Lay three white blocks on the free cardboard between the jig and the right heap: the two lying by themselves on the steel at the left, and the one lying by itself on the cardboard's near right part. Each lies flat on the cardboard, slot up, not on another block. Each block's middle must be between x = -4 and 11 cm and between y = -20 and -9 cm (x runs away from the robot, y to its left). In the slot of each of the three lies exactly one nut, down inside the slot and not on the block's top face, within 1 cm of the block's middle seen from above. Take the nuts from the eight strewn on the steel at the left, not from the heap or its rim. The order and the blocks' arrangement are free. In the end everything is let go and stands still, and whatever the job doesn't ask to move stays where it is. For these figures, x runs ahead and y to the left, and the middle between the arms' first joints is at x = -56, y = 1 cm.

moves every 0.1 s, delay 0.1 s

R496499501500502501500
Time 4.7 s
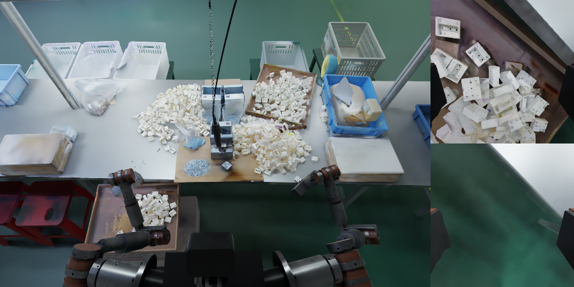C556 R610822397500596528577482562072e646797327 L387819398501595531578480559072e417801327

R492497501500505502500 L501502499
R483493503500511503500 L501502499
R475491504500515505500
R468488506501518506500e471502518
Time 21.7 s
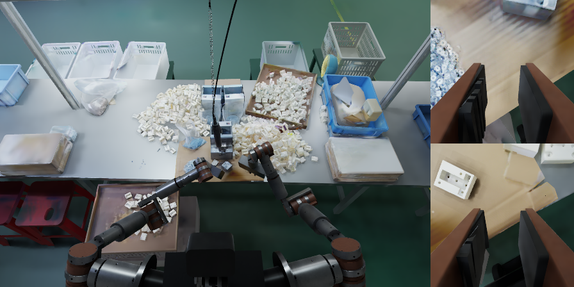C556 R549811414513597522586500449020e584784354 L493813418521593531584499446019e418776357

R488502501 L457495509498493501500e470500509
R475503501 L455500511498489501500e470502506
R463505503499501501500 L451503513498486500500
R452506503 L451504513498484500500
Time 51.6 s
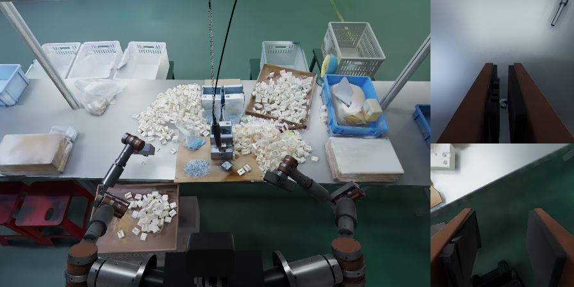C556 R579810396517594531588500453031e634775357 L397818450507595531599497487005e368774359

L535493500512521496500
L535493500512521495500
L534493500512521495500e500514489
L528494499510518497500e502511492
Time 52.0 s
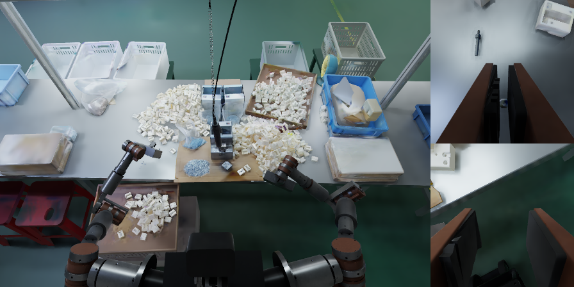C556 R579810396517594531588500453031e634775357 L412815451526587543589496454005e365780354

L525495499508515497500
L523500505506511498500
L521504510504507498500
L515505509502504499500
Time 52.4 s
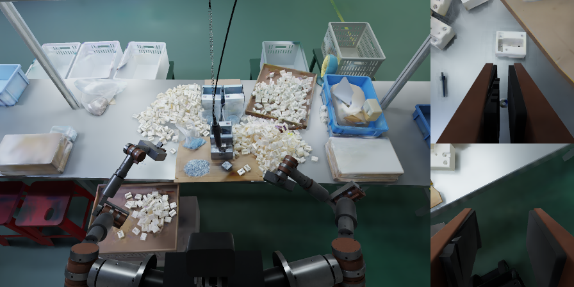C556 R579810396517594531588500453031e634775357 L423814453538580546577499437005e367782352

L509505507
L505502504
hold
hold
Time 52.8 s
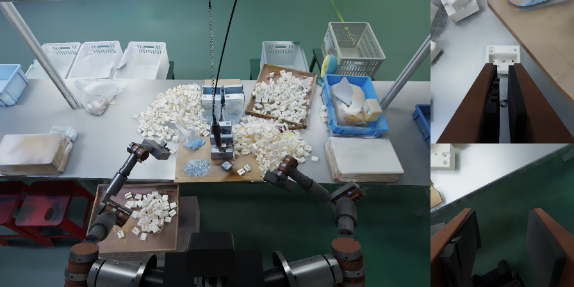C556 R579810396517594531588500453031e634775357 L426816455540580546576499435005e369782354

hold
L503502503
L506505506
L509507509
L511509511
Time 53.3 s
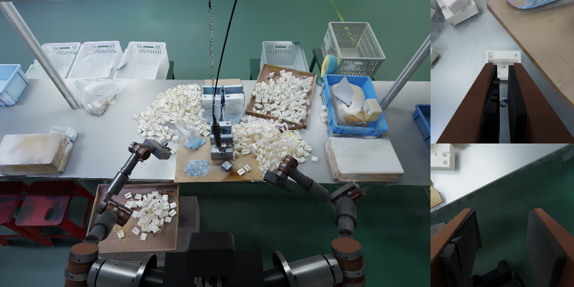C556 R579810396517594531588500453031e634775357 L428818457540580546576499435005e371781355

L511508511
L511508511
L508506508
L505503504
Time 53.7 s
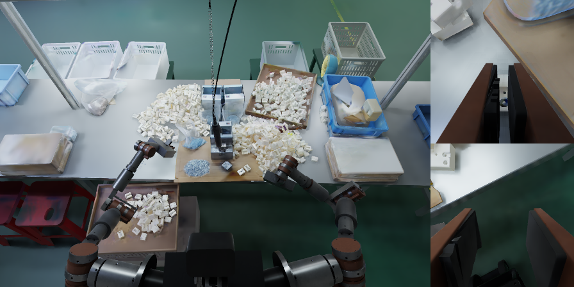C556 R579810396517594531588500453031e634775357 L432821462540580546576499435005e376779357

L502501502500500500539
L501500501500500500539
L500500500500500500518
hold
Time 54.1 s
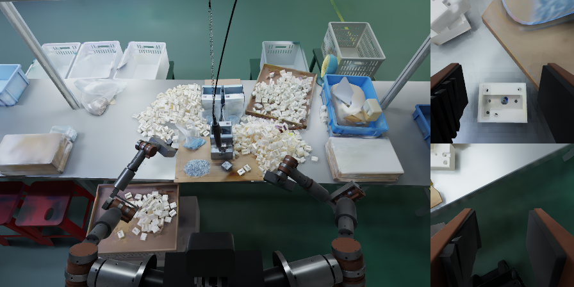C556 R579810396517594531588500453031e634775357 L433822463540580546576499435044e377778358

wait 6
L498500497
L495501494500501500500
L495505495
L496509497
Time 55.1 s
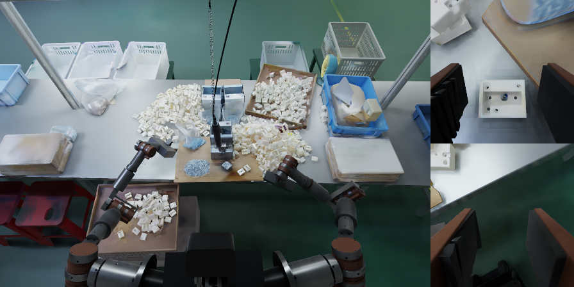C556 R579810396517594531588500453031e634775357 L433822462540579546575500434044e376779357

L499509498
L500508499
L500504500500501500487
L500501500500501500487
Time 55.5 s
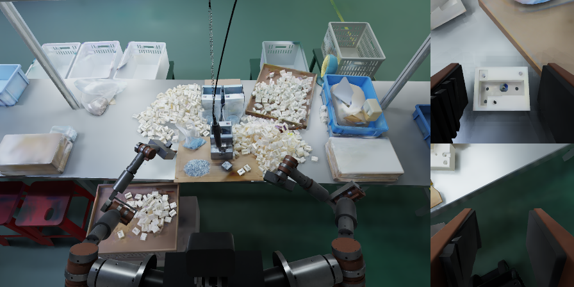C556 R579810396517594531588500453031e634775357 L432825461540580545575500433040e376781356

L500500500500500500495
hold
hold
L500500500500500500506
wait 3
L498495499
L498490498
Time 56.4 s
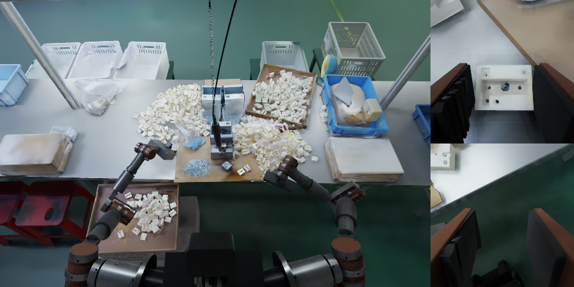C556 R579810396517594531588500453031e634775357 L432825461540579545574500433035e375781356

L499483495
L500477491
L510482487501499500500
L518489484500498500500
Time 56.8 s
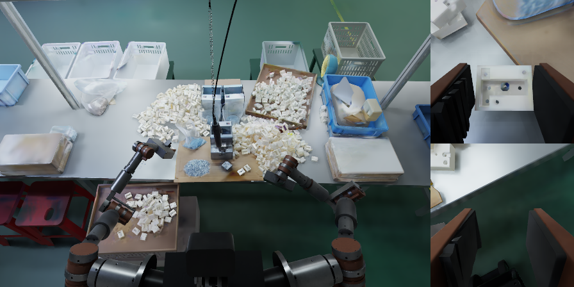C556 R579810396517594531588500453031e634775357 L432817458540579546575500434035e374781356

L527494479
L533496477501498500500
L543497470500497500500e527519487
L550497464500498499500
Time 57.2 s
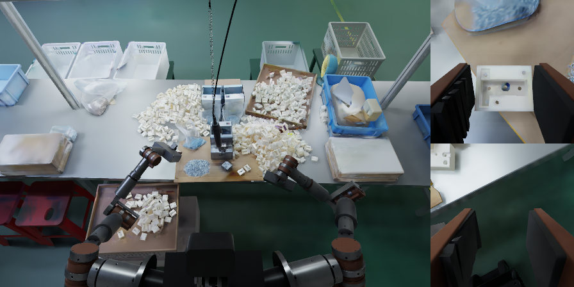C556 R579810396517594531588500453031e634775357 L444814449538579548578500437035e380786352

L553495463500498499500
L552496463500497500500
L553495464
L552495464500499500500
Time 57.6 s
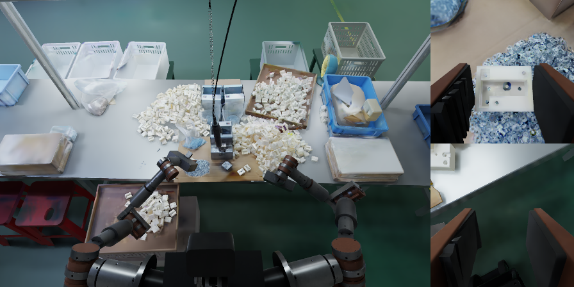C556 R579810396517594531588500453031e634775357 L467812433537579549580500440035e395792347

L551496468500501500500
L551497471500504499500
L550498477500509500500
L549500482500514500500
